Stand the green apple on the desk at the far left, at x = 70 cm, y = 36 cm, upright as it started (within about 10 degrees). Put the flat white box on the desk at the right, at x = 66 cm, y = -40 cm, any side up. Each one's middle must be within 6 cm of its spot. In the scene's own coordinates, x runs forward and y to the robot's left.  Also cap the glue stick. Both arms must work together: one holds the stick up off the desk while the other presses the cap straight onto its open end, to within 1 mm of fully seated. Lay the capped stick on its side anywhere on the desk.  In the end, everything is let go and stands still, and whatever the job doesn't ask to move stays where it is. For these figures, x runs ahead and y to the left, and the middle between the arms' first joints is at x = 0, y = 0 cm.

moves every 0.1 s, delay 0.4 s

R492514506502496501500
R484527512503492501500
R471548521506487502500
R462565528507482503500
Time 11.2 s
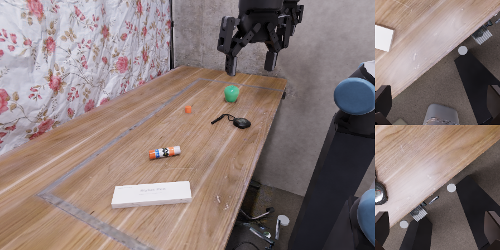C529 R587538469498600500592502539085 L531540359499600499592501539085

R455578533509479504500
R451586536509477505500
R449590537510476506500
R448592537509475506500
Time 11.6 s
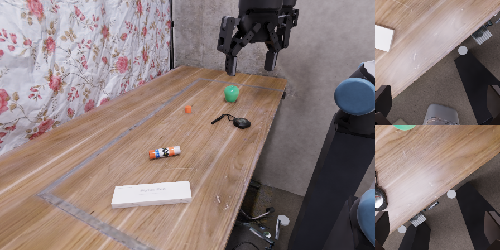C529 R583543472497600503590502544085 L531540359499600499592501539085

R451588534509476506500
R454584532508477506500
R462571526506481505500
R469559521505484505500
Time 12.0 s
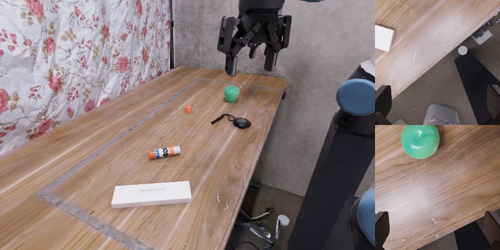C529 R572562482491599510580501560085 L531540359499600499592501539085

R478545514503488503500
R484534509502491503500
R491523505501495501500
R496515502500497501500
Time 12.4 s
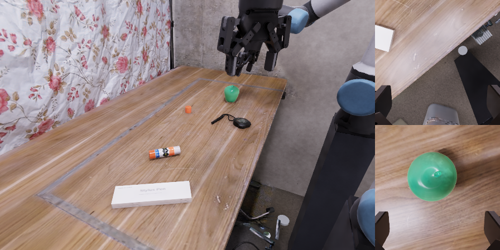C529 R560581491483597515567500574085 L531540359499600499592501539085

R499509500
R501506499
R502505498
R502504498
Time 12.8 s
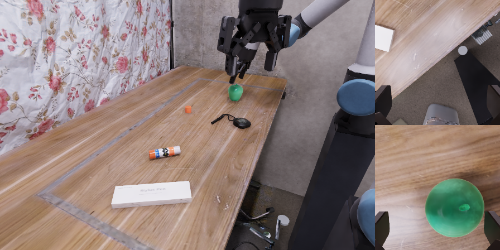C529 R555589494479597516561500579085 L531540359499600499592501539085

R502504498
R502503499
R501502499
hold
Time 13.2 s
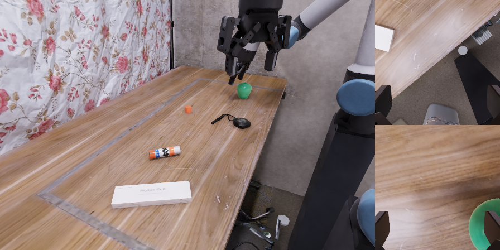C529 R554590494479596516560500580085 L531540359499600499592501539085

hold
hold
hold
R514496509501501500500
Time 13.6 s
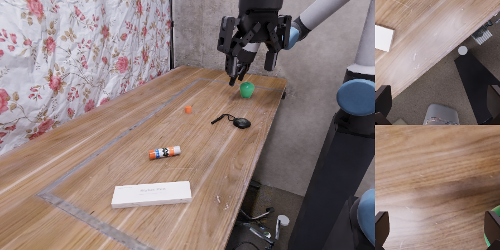C529 R555591494479597515560500580085 L531540359499600499592501539085

R528493516501502500500
R546490526501503500500
R558487532501504500500
R557491530500504500500
R551496527500504500500
R538502520
R527506514
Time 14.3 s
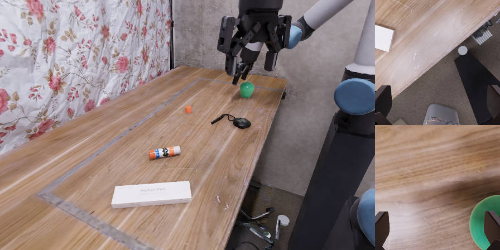C529 R561590497480597516561500579085 L531540359499600499592501539085

R516506508
R509504505
R505502502
R502500501
